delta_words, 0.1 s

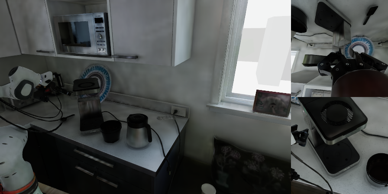R -554 411 1121, 46 62 63, -81 1 58, 41. Camera 696, -1 37 93, 100 2 0

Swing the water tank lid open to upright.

R left 19 up 34 away 49 tipaway 3 cw 5 tipright 1 close 1
